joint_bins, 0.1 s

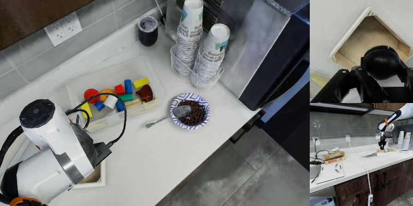R joints -4 32 1 -88 1 121 -7, 700 -30 116, 0 4 -100, -6 100 4, 50. Camera 401 -75 896, 34 -31 -89, -66 -75 1

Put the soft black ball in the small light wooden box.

128 129 128 128 127 128 128 29
